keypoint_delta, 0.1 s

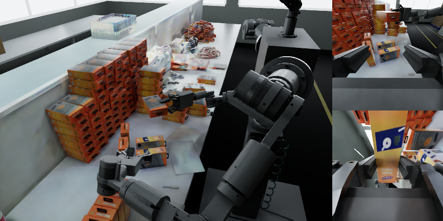R -22 676 1174, -85 -1 -53, -2 100 0, 44. L -121 693 809, 15 37 92, 99 0 -16, 72. Camera 942, 0 51 86, 100 0 0

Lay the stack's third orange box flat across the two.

R490530440491506514493495514 L500500500504500500495500501
